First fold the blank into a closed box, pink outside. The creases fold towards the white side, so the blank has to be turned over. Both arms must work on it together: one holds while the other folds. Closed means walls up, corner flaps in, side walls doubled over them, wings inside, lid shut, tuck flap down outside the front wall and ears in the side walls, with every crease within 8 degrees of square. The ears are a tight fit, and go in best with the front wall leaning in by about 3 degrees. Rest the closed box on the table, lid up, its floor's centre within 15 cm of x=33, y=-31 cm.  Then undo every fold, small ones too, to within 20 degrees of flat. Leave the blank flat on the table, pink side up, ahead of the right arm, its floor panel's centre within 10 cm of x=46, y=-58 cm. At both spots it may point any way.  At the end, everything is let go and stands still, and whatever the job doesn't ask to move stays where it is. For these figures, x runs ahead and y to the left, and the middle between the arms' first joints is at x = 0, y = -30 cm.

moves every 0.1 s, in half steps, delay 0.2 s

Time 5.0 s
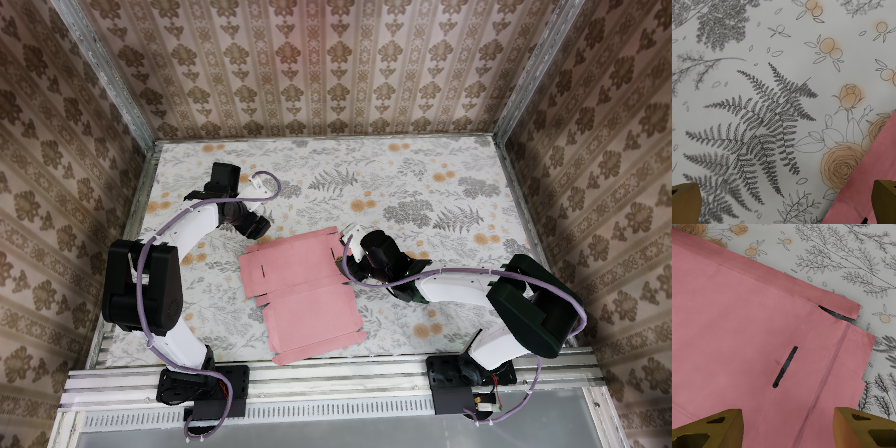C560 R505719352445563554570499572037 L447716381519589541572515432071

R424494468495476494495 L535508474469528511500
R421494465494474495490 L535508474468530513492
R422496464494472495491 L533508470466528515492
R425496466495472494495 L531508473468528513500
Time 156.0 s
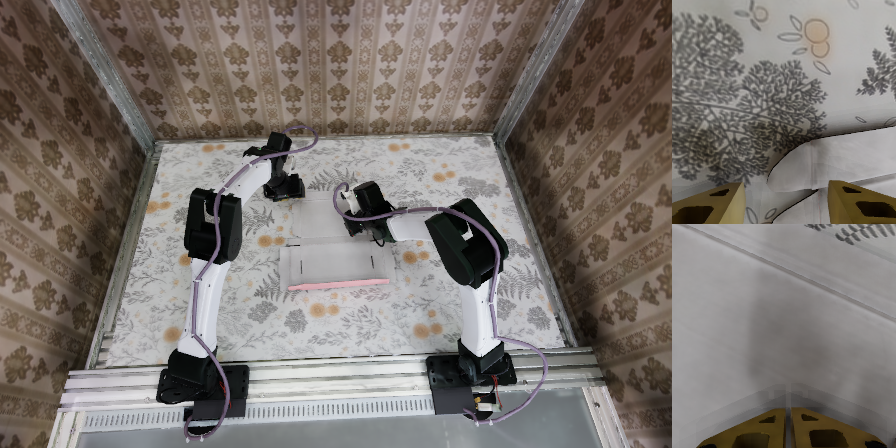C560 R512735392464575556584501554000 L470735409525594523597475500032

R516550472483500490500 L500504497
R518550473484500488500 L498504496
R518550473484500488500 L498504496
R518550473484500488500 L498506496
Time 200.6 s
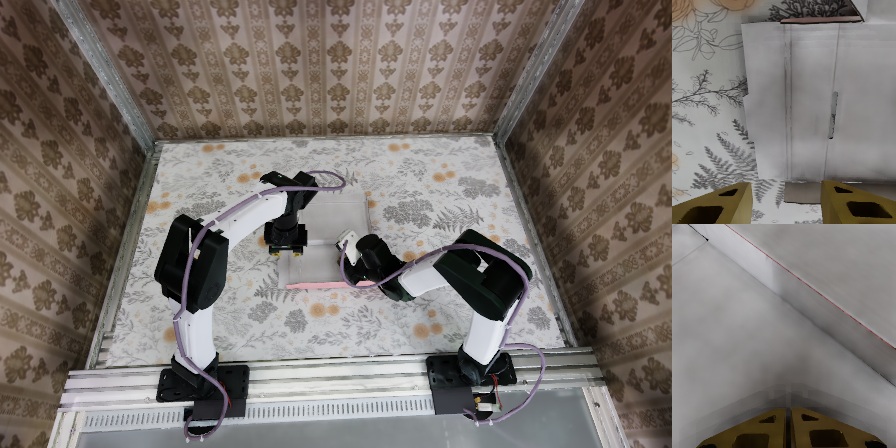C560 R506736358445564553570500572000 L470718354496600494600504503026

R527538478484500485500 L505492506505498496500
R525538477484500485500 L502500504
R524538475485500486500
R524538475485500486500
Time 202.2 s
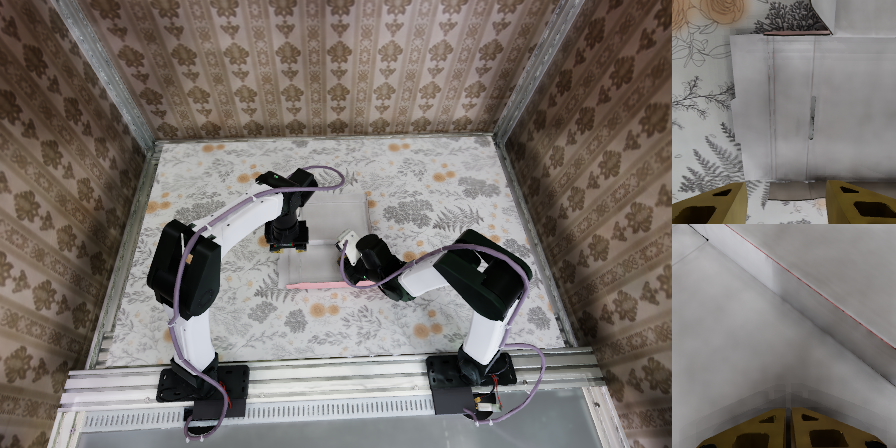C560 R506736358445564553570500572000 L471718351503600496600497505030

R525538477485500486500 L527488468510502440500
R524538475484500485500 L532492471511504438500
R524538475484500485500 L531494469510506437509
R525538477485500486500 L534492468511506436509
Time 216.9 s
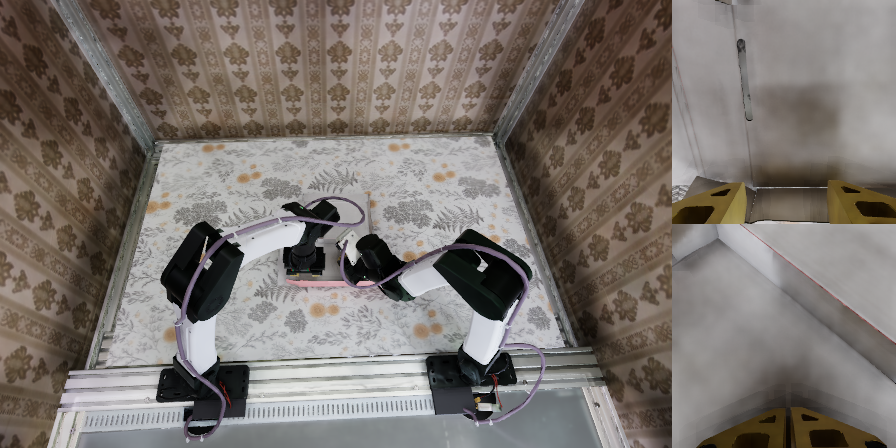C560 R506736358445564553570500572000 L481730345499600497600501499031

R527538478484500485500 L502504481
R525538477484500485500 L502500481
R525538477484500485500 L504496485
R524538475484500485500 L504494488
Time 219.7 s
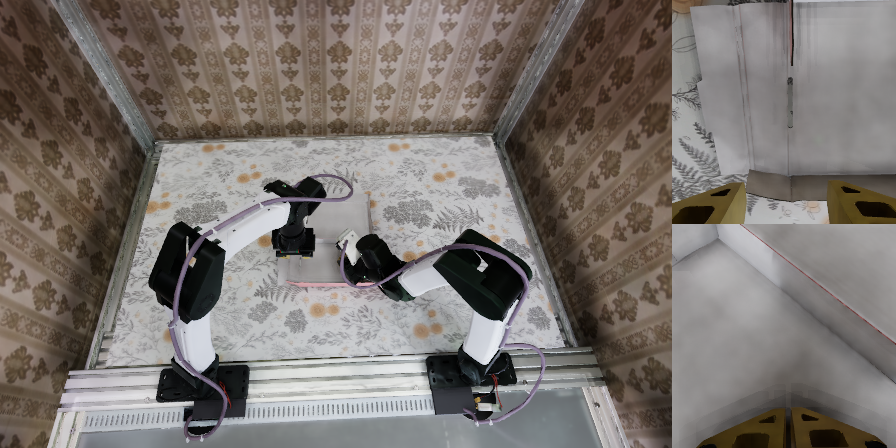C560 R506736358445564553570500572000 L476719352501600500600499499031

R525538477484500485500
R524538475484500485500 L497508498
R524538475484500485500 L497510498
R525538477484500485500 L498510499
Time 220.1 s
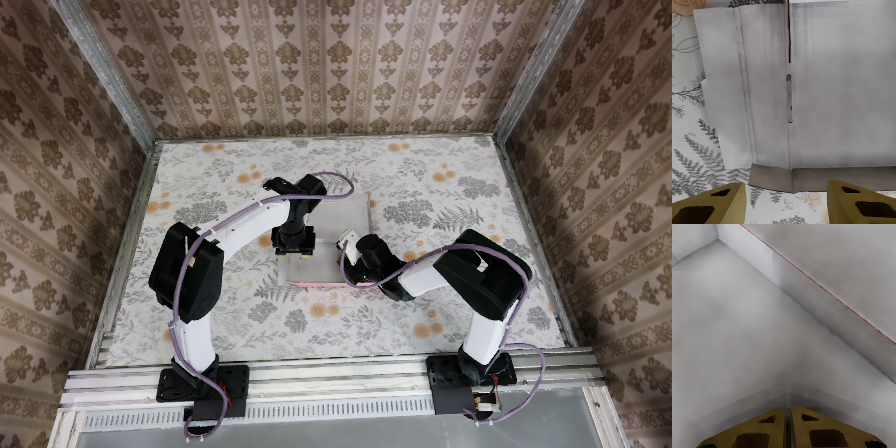C560 R506736358445564553570500572000 L476717352500600499600500497031

R525538477484500485500 L499508502
R525538477484500485500 L500504503
R525538477484500485500
R525538477484500485500
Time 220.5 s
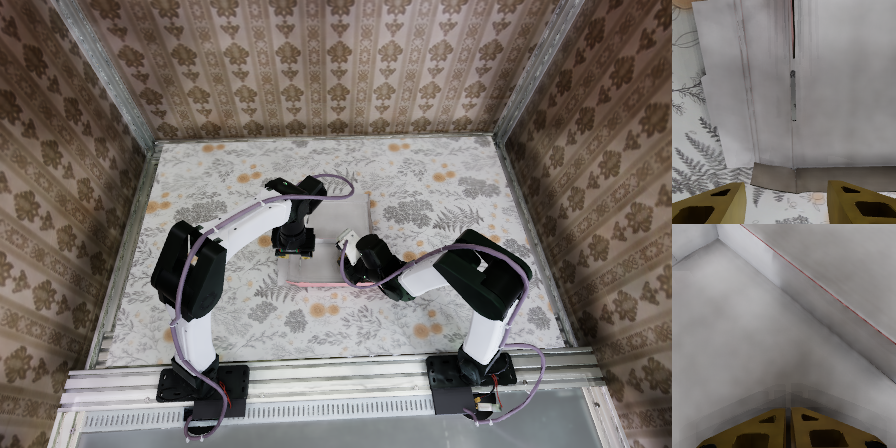C560 R506736358445564553570500572000 L475718351499600497600501496031

R525538477484500485500
R524538475484500485500 L498500489500498483500
R524538475484500485500 L497502475500498467500
R525538477484500485500 L497502460501500453500
R525538477484500485500 L509488459505500441500
R525538477484500485500 L524478468511502433500
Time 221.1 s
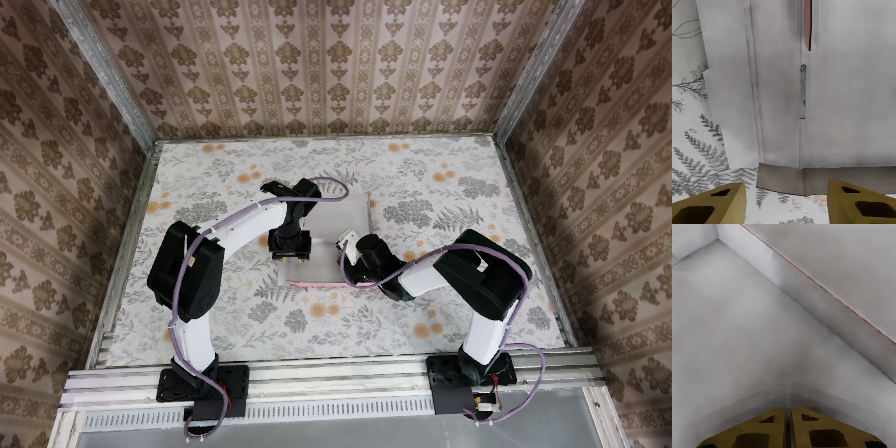C560 R506736358445564553570500572000 L471721347505600493600495499031

R525538477484500485500 L531478473512504431500
R525538477484500485500 L530482470510506430506
R525538477484500485500 L531482469510506430507
R524538475484500485500 L531480469511506428508
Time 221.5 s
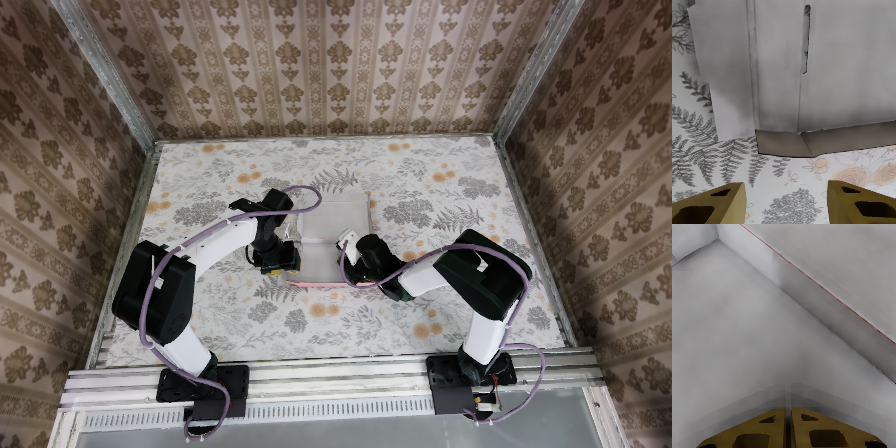C560 R506736358445564553570500572000 L470721341528596493596473502032

R524538475484500485500 L530474470514506428500
R525538477484500485500 L530472483515506444506
R525538477484500485500 L531470496516508459500
R525538477484500485500 L532470507516508472500
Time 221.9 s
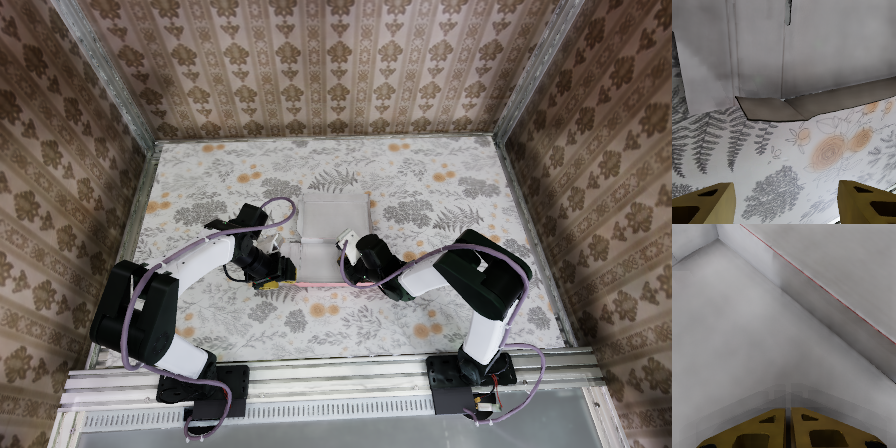C560 R506736358445564553570500572000 L470722334554584493584446506043

R525538477484500485500 L525474504514506481500
R525538477484500485500 L519478502512504484500
R524538475484500485500 L517480500511504486500
R524538475484500485500 L514504501510504487500
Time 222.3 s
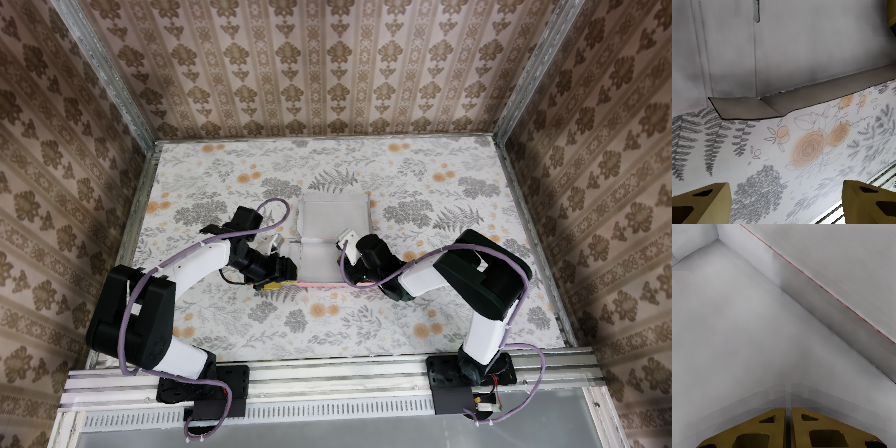C560 R506736358445564553570500572000 L472721335559580494581441503045

R525538477484500485500 L512530501506504492500
R525538477484500485500 L507550500
R525538477484500485500 L506560505
R525538477484500485500 L505548506
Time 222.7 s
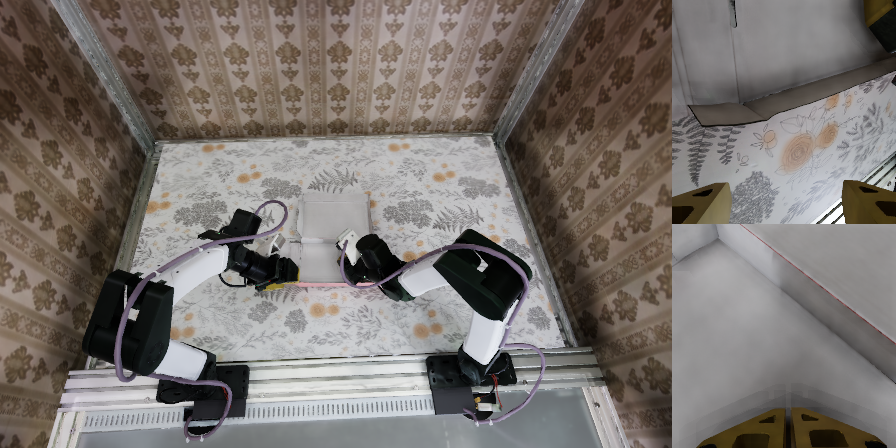C560 R506736358445564553570500572000 L473722335564577497577436499045

R525538477484500485500 L504530505
R525538477484500485500 L505514514
R524538475484500485500 L504512518
R524538475484500485500 L503514520
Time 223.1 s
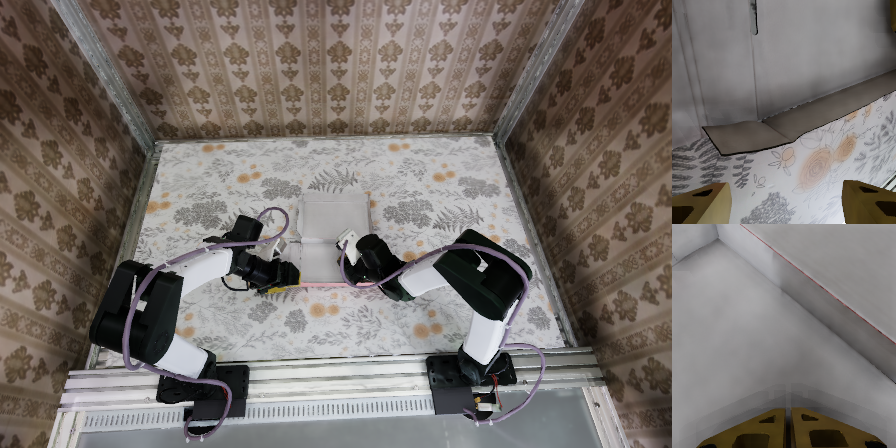C560 R506736358445564553570500572000 L474727335564577498577436498045

R525538477484500485500 L506510525
R525538477484500485500 L512504537
R525538477484500485500 L517500543
R525538477484500485500 L517502538
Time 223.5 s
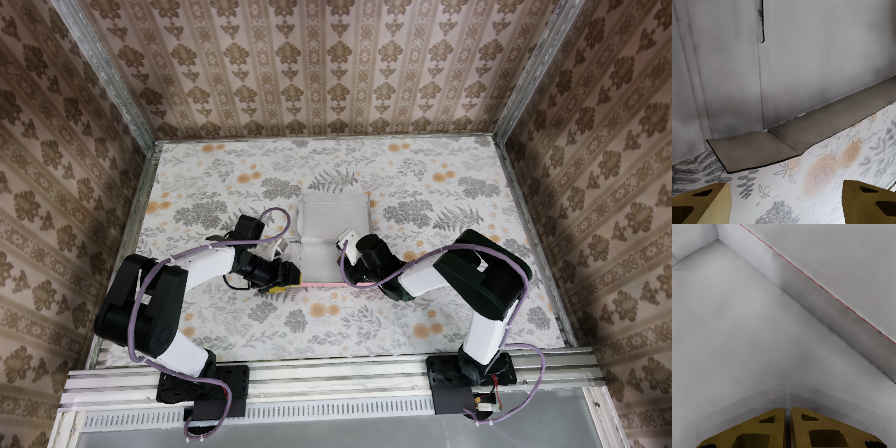C560 R506736358445564553570500572000 L474728336564577496577436499045

R525538477484500485500 L518502529
R525538477484500485500 L518504523
R524538475484500485500 L514504518
R524538475484500485500 L517504518
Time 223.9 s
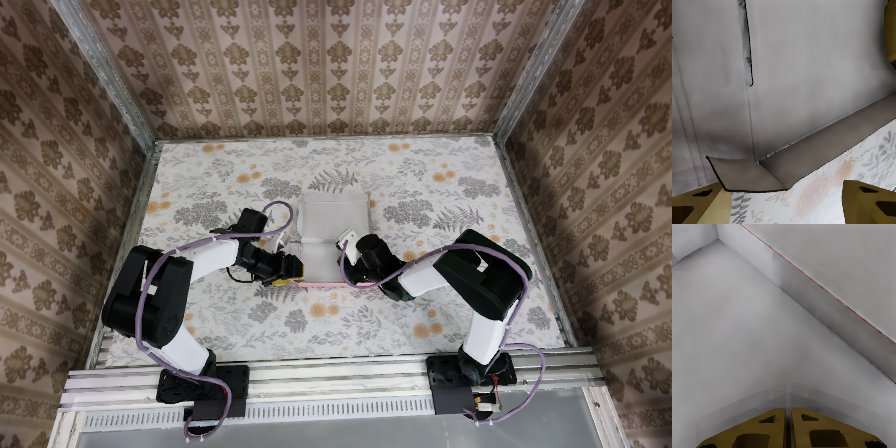C560 R506736358445564553570500572000 L476728341564577497577436498045

R525538477484500485500 L518504519
R525538477484500485500 L518504519
R525538477484500485500 L518506519
R525538477484500485500 L521506516
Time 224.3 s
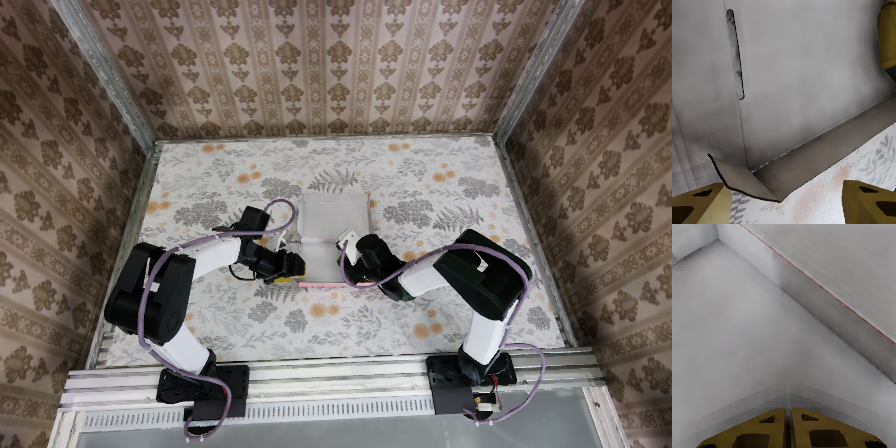C560 R506736358445564553570500572000 L477728342564577497577436497045

R525538477484500485500 L516506515
R525538477484500485500 L512506514
R524538475484500485500 L509506514496496502500
R524538475484500485500 L508506513496496502500
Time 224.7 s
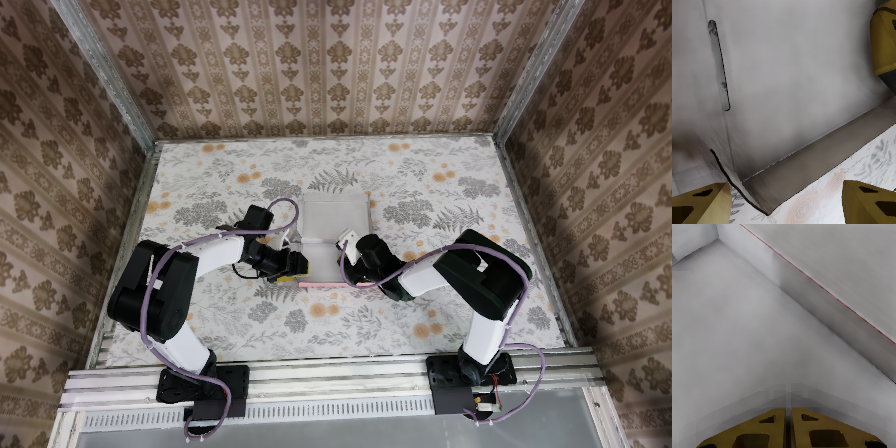C560 R506736358445564553570500572000 L479728343564576497576435497045

R525538477484500485500 L509506512496496502500
R525538477484500485500 L507506510
R525538477484500485500 L506506509
R525538477484500485500 L504504505
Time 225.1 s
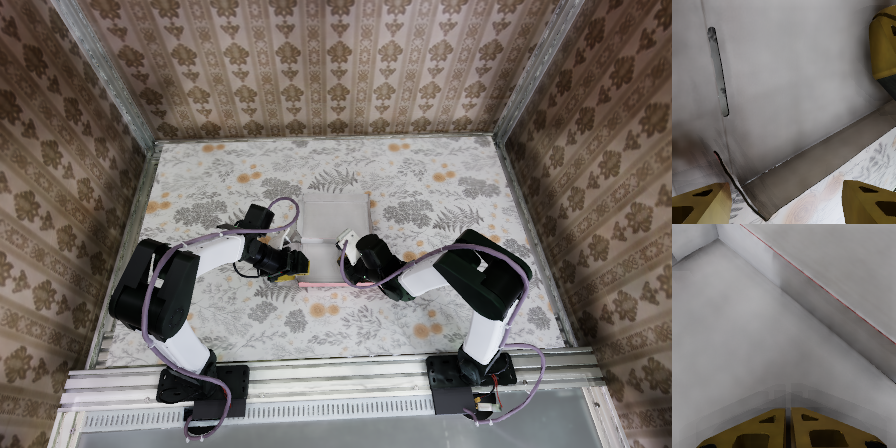C560 R506736358445564553570500572000 L479728344564576497576435498045

R525538477484500485500 L500502503
R525538477484500485500
R524538475484500485500
R525538477484500485500
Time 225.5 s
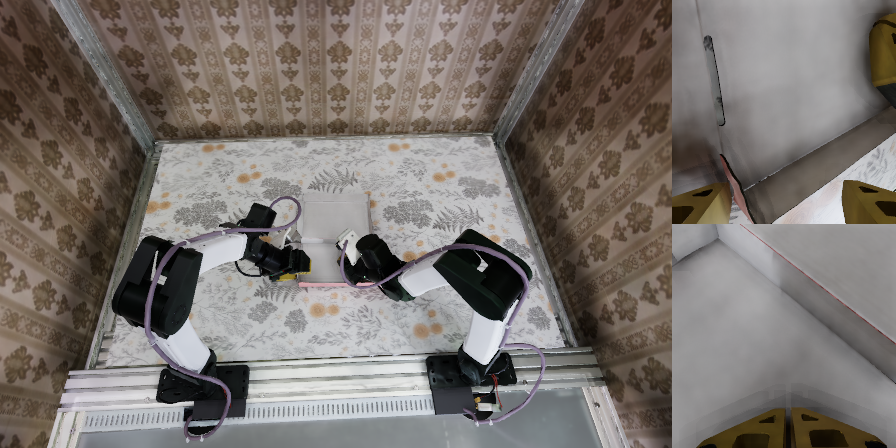C560 R506736358445564553570500572000 L480728344564576496576435499045

R525538477484500485500
R525538477484500485500 L488498503
R524538475484500485500 L479492504
R525538477484500485500 L481464516501500518500
R525538477484500485500 L482440521500502533500
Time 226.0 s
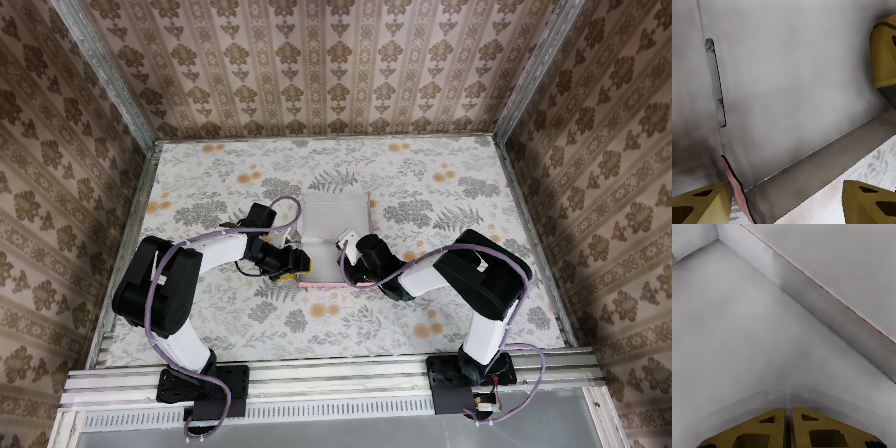C560 R506736358445564553570500572000 L480728345564576497576436499045

R525538477484500485500 L482446521499502547500
R524538475484500485500 L478470503496502555500
R524538475484500485500 L469500481489500562500
R525538477484500485500 L458518476483496565500
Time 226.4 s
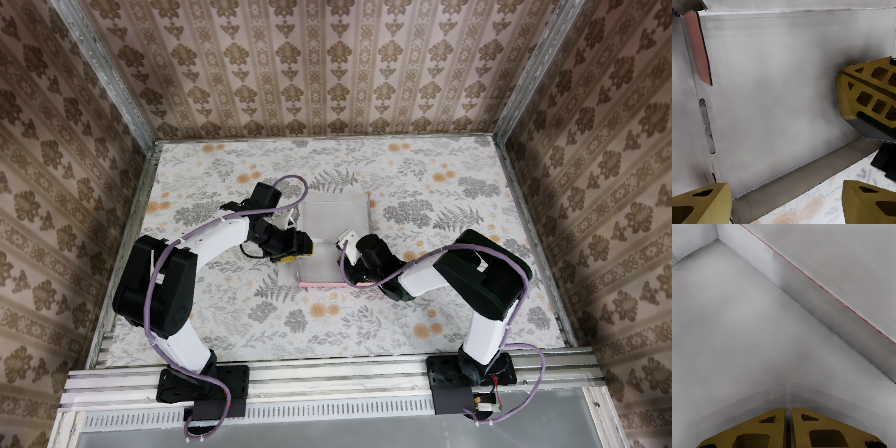C560 R506736358445564553570500572000 L481718353555583503583445495045

R525538477484500485500 L455518483485494566500
R525538477484500485500 L454510491488494566500
R525538477484500485500 L456504492491494566495
R525538477484500485500 L453502492492494567495
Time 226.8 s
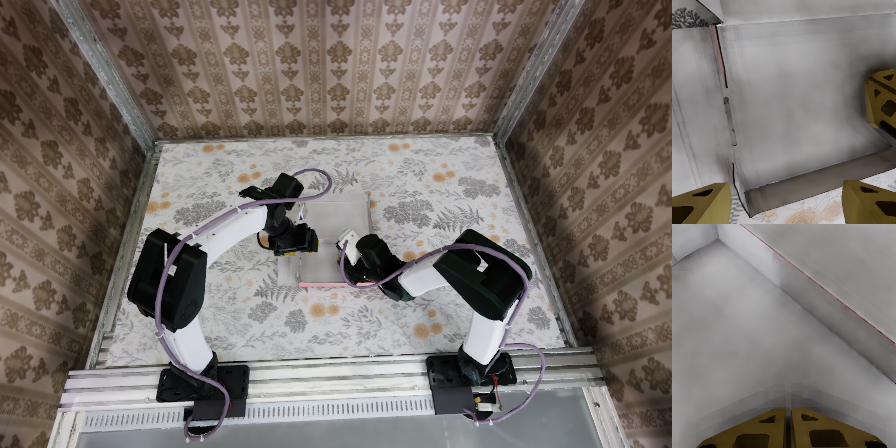C560 R506736358445564553570500572000 L480717355532595502595469494045

R525538477484500485500 L452504484490494553492
R524538475484500485500 L453506479489494537495
R524538475484500485500 L454506475491494526500
R525538477484500485500 L462506477491496518500
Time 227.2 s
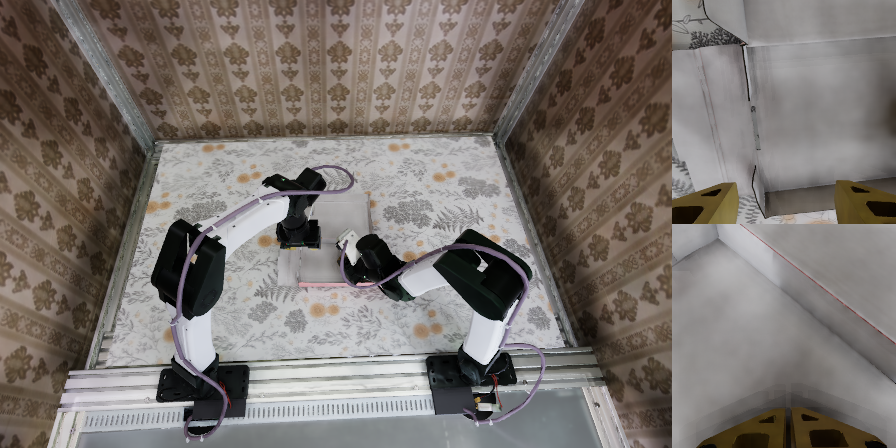C560 R506736358445564553570500572000 L480717357510600502599491495037

R527538478484500485500 L470506480492496514500
R525538477484500485500 L472504481490498513500
R524538475484500485500 L478504483492498511495
R524538475484500485500 L482504487494498508495
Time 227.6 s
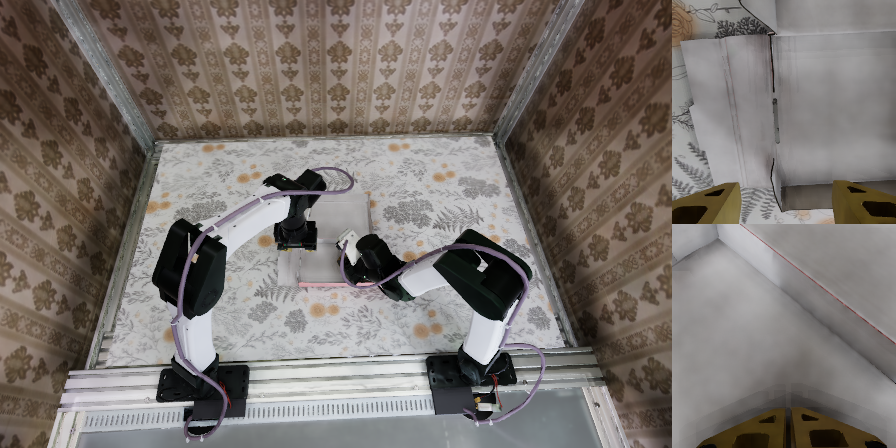C560 R506736358445564553570500572000 L477717355503600501600497496036

R525538477484500485500 L490504493
R525538477484500485500 L494504498
R525538477484500485500 L498504499
R525538477484500485500
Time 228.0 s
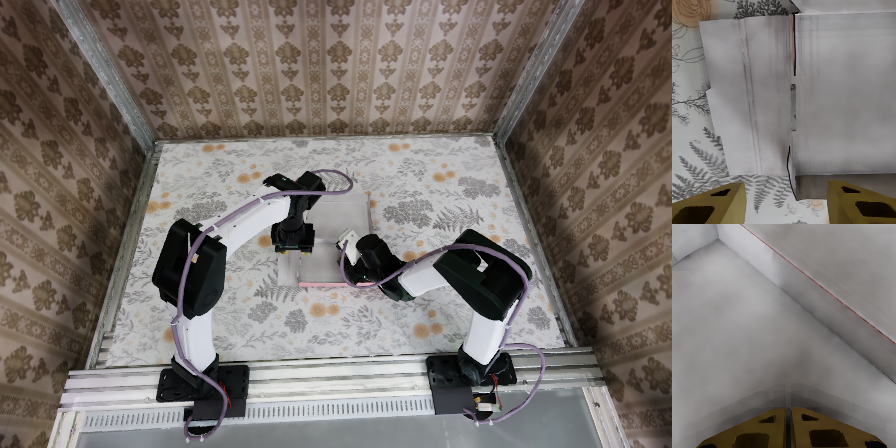C560 R506736358445564553570500572000 L475717354500600498600500497031

R525538477484500485500
R525538477484500485500
R524538475484500485500
R524538475484500485500
R525538477484500485500
R525538477484500485500
R525538477484500485500
R525538477484500485500
R525538477484500485500 L503518482
R525538477484500485500 L505534466
R524538475484500485500 L509542454
R525538477484500485500 L521530463506498495500
R525538477484500485500 L525510484513498490500
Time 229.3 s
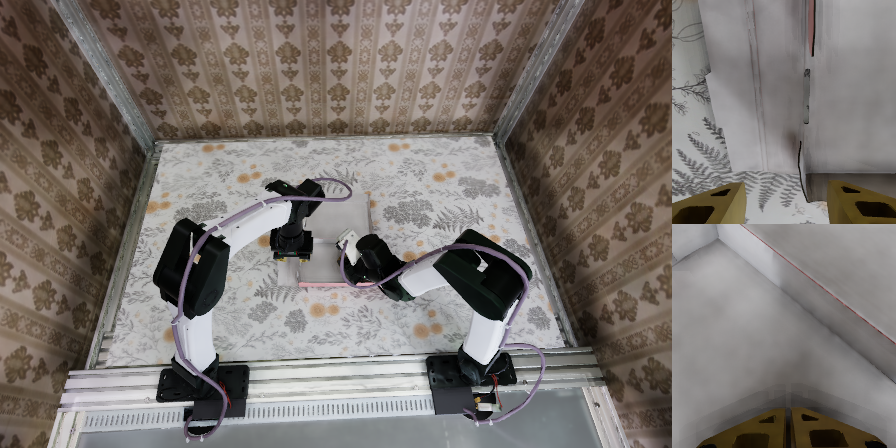C560 R506736358445564553570500572000 L473724347495600492600504497031

R525538477484500485500 L525488504517498488500
R524538475484500485500 L521476516518498486500
R524538475484500485500 L521482518517498488500
R525538477484500485500 L518494513514500488500
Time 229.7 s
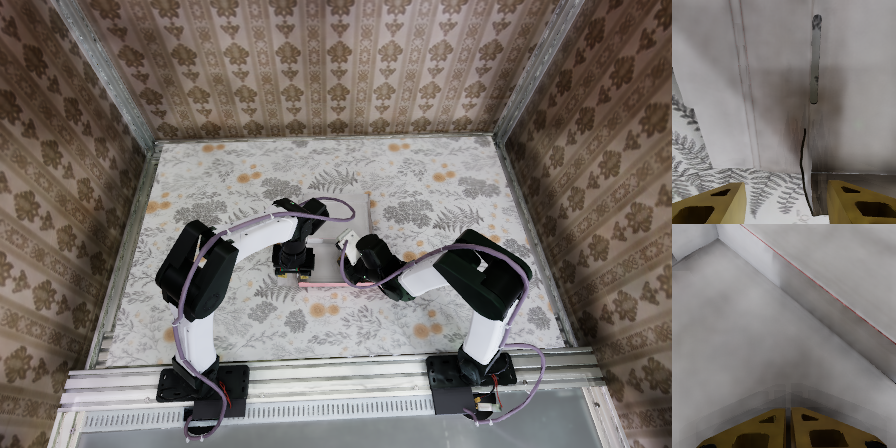C560 R506736358445564553570500572000 L474729343495599491600505498031

R525538477484500485500 L516500512512500491500
R525538477484500485500 L516496512512502491500
R525538477484500485500 L518496513512502491500
R525538477484500485500 L516500509509502492500
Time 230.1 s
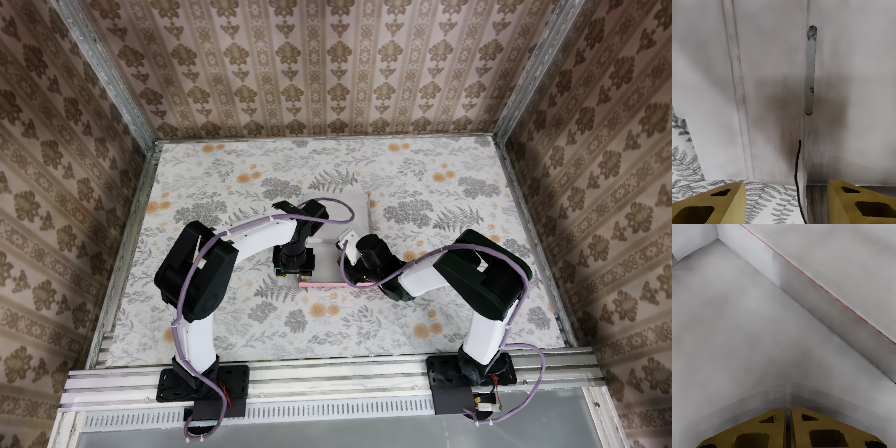C560 R506736358445564553570500572000 L474731344496600493600504499031

R525538477484500485500 L514504508508502493500
R524538475484500485500 L514506508508502493500
R524538475484500485500 L514510508508502493500
R525538477484500485500 L512508507506502495500
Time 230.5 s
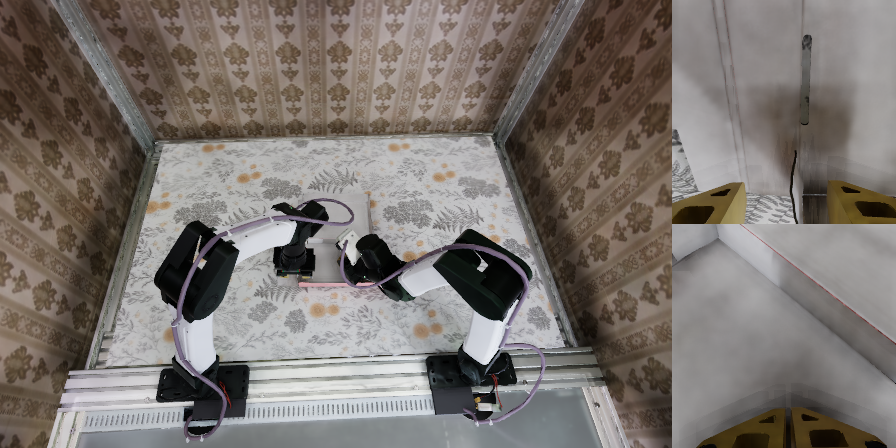C560 R506736358445564553570500572000 L475732344497600495600503499031

R525538477484500485500 L514502508506502495500
R525538477484500485500 L514500508506502495500
R525538477484500485500 L512500507505502496500
R525538477484500485500 L512500504
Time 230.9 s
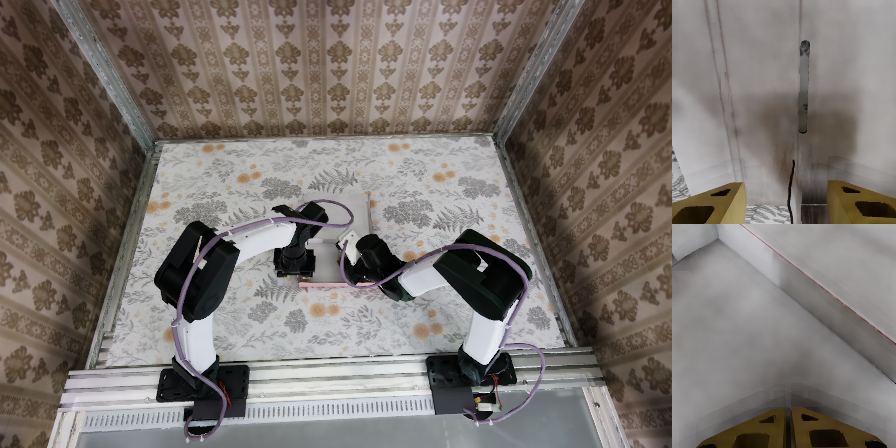C560 R506736358445564553570500572000 L475733345498600496600502499031

R525538477484500485500 L510498503
R524538475484500485500 L509498504
R524538475484500485500 L505498504
R525538477484500485500
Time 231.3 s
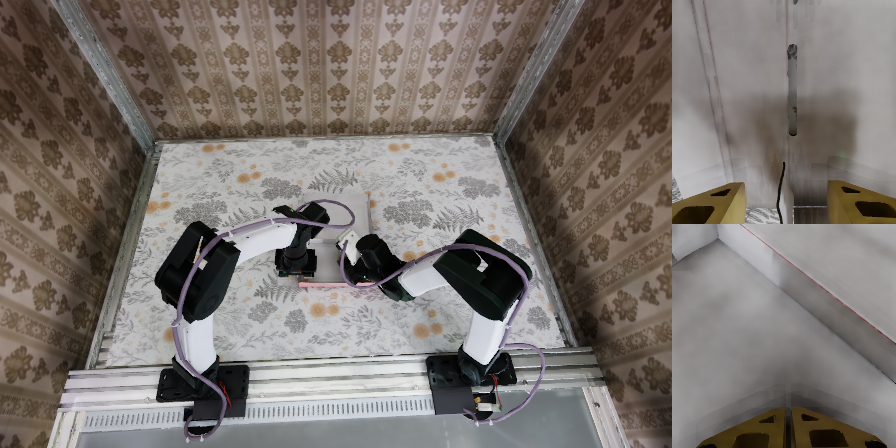C560 R506736358445564553570500572000 L476733345499600497600501498031

R525538477484500485500
R525538477484500485500
R525538477484500485500 L500498500500500500475
R525538477484500485500 L500498500500500500475
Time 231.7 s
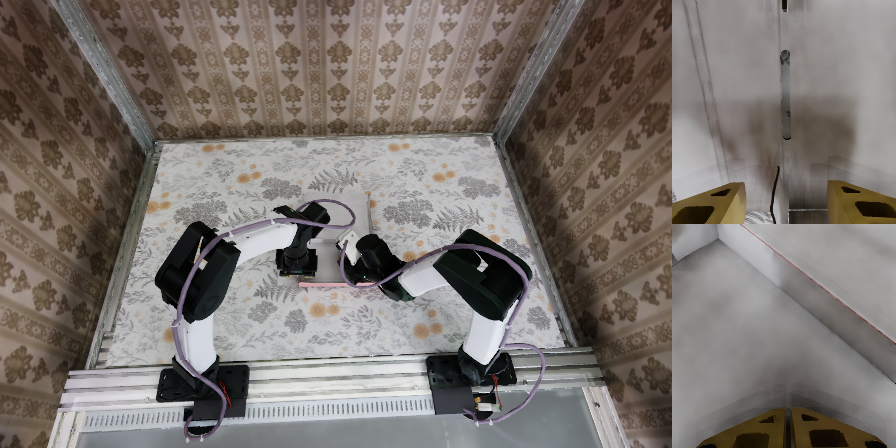C560 R506736358445564553570500572000 L476733345500600498600500498031

R525538477484500485500 L500498500500500500489
R524538475484500485500
R525538477484500485500
R525538477484500485500
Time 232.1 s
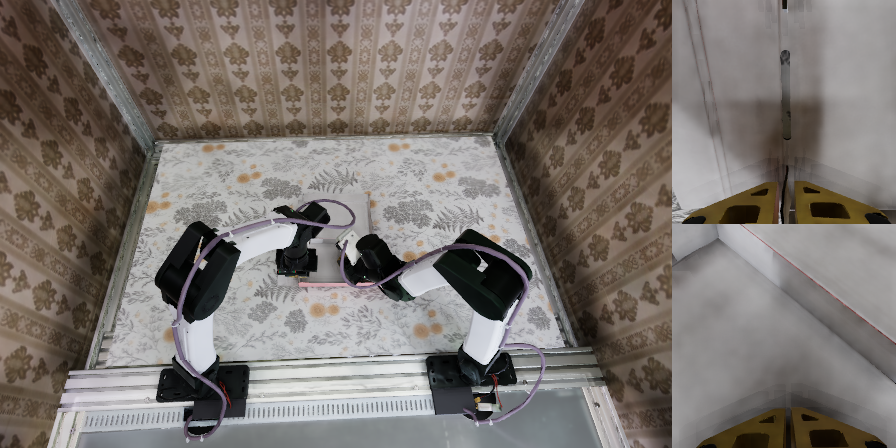C560 R506736358445564553570500572000 L476733345500600498600500498002

R525538477484500485500
R524538475484500485500
R525538477484500485500
R525538477484500485500
R525538477484500485500
R524538475484500485500
R524538475484500485500
R525538477484500485500
R525538477484500485500
R525538477484500485500
R525538477484500485500
R525538477484500485500
R525538477484500485500
R524538475484500485500
R525538477484500485500
R525538477484500485500
R525538477484500485500
R524538475484500485500
R524538475484500485500 L500500500500500500518
R525538477484500485500 L500500500500500500518
R525538477484500485500 L500500500500500500510
R525538477484500485500
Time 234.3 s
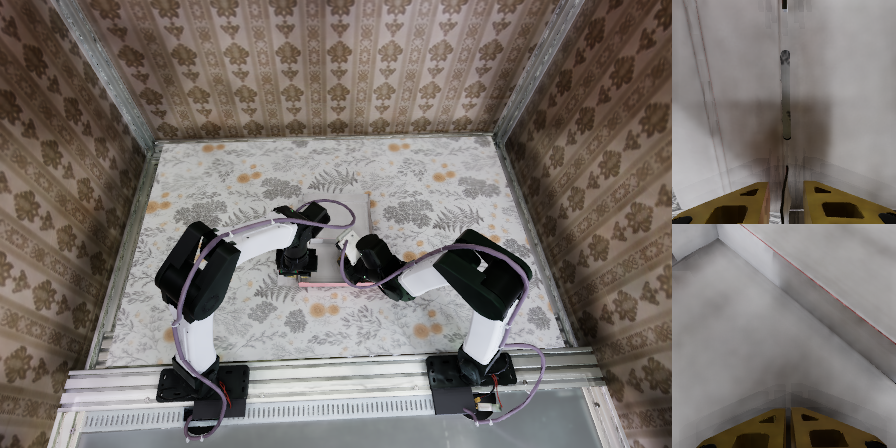C560 R506736358445564553570500572000 L476733345500600498600500498015

R525538477484500485500
R525538477484500485500
R525538477484500485500
R525538477484500485500
R524538475484500485500
R524538475484500485500
R525538477484500485500 L499466504
R525538477484500485500 L498434509
R525538477484500485500 L500436510
R525538477484500485500 L498452509
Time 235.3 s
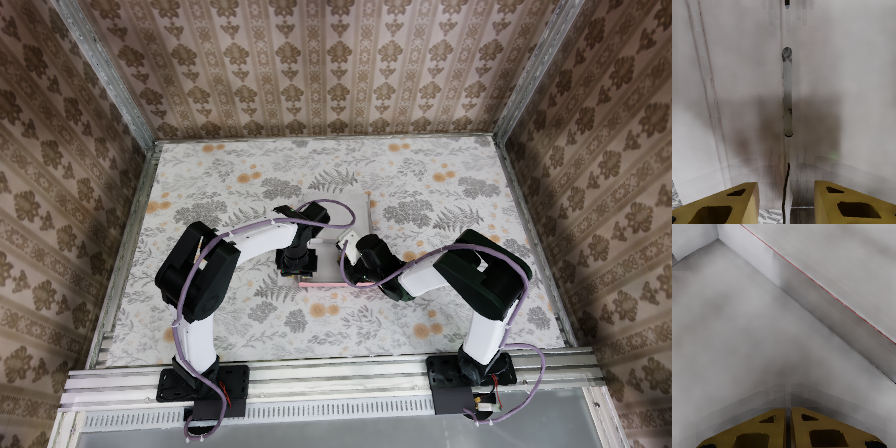C560 R506736358445564553570500572000 L476731345499600497600501498020

R525538477484500485500 L468472513500500490500
R525538477484500485500 L442484527500500480505
R524538475484500485500 L425484539500502470505
R524538475484500485500 L429488541501504466500
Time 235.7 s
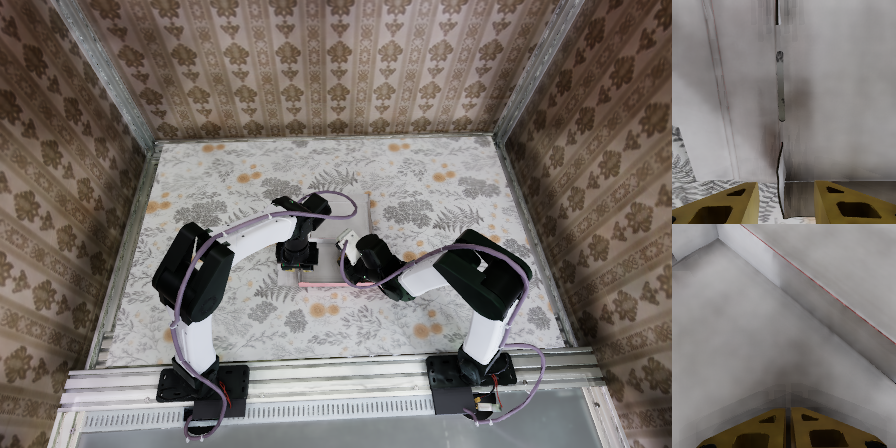C560 R506736358445564553570500572000 L476726347500600497600500499021

R525538477484500485500 L463490532503510470500
R525538477484500485500 L494506518505514476510
R525538477484500485500 L510518507506514482510
R525538477484500485500 L512530504506510485516
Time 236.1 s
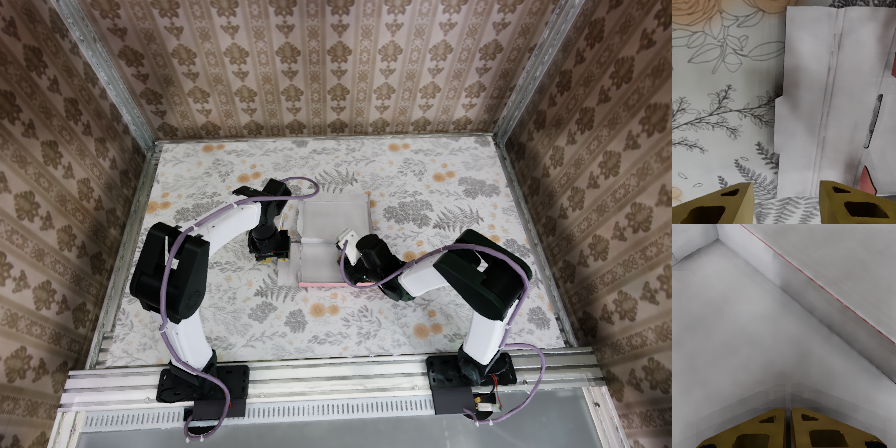C560 R506736358445564553570500572000 L462726353511599496599489504029

R525538477484500485500 L510530507507508488511
R525538477484500485500 L512524511506506489506
R524538475484500485500 L512516511506506489500
R524538475484500485500 L510512510504506491500
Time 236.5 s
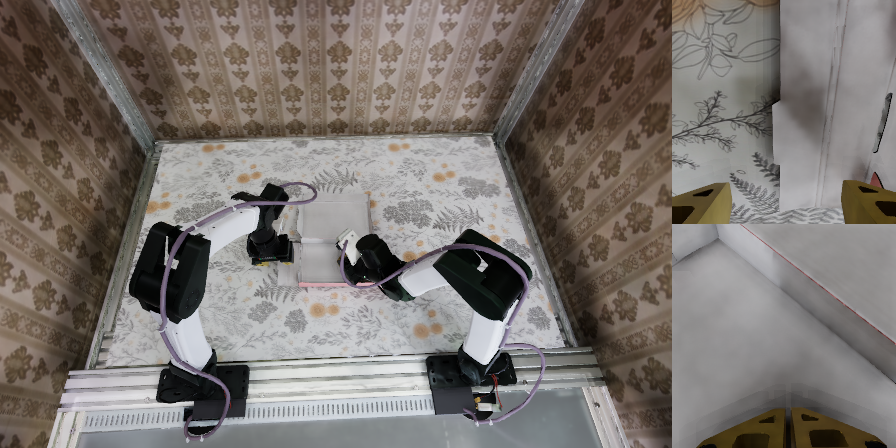C560 R506736358445564553570500572000 L463729352513599496599487501044

R525538477484500485500 L508520506503506492500
R525538477484500485500 L508524503500504493500
R525538477484500485500 L508528503500504493500
R525538477484500485500 L508530503500504493500
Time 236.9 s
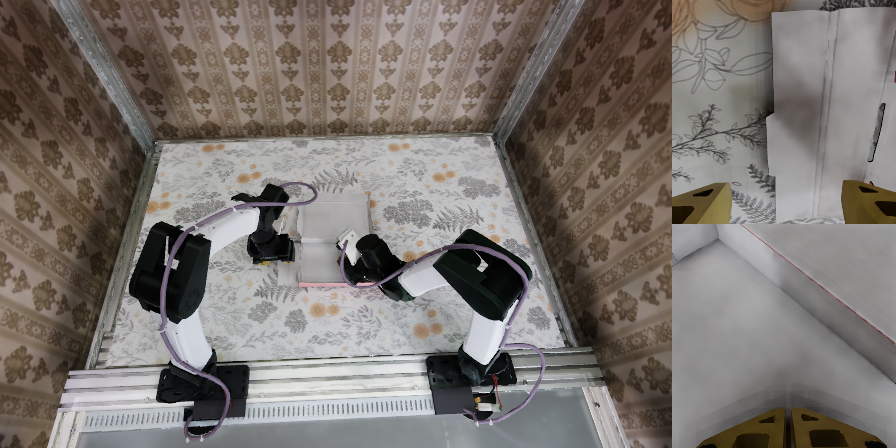C560 R506736358445564553570500572000 L463730353514599498599486500044

R525538477484500485500 L506534502499504494500
R525538477484500485500 L507538500499504494500
R524538475484500485500 L506532502499504494500
R525538477484500485500 L506526502499504494500
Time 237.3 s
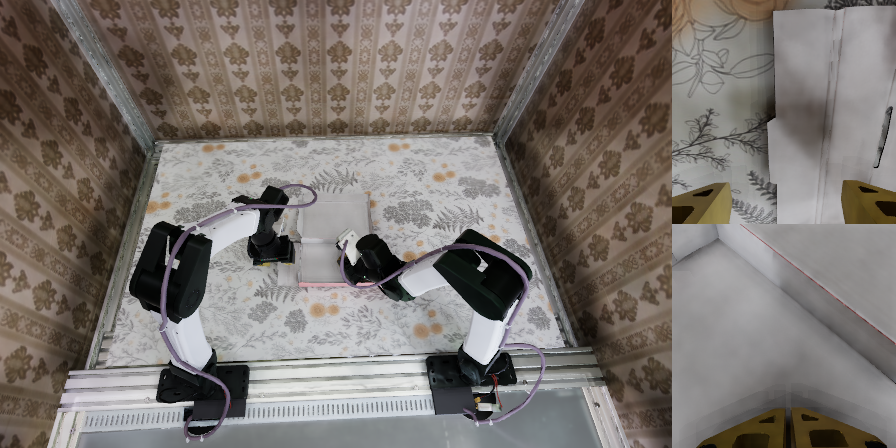C560 R506736358445564553570500572000 L463732353514599498599486500044

R525538477484500485500 L505520504499504494500
R525538477484500485500 L504520501499504494500
R524538475484500485500 L504520501498504493500
R525538477484500485500 L504520501496504495500
